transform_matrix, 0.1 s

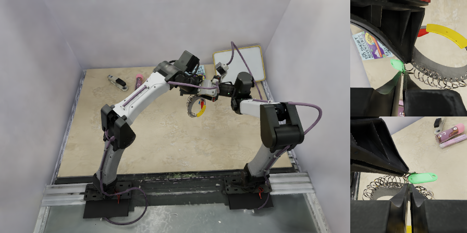R 379 -111 208, 27 96 -2, 90 -26 -36, 2. L 375 -85 226, 26 -56 -79, -87 22 -44, 4. Camera -149 13 879, 52 -2 -86, -4 -100 -1
right matrix: 0.352 0.896 0.271 0.379 -0.082 -0.258 0.963 -0.111 0.932 -0.361 -0.017 0.208; gripper: 0.002
left matrix: -0.426 -0.868 0.256 0.375 -0.796 0.224 -0.563 -0.085 0.431 -0.443 -0.786 0.226; gripper: 0.004

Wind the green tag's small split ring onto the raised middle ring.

right matrix: 0.356 0.893 0.277 0.380 -0.083 -0.265 0.961 -0.113 0.931 -0.365 -0.020 0.207; gripper: 0.000
left matrix: -0.425 -0.868 0.255 0.378 -0.796 0.224 -0.563 -0.087 0.431 -0.442 -0.786 0.221; gripper: 0.000
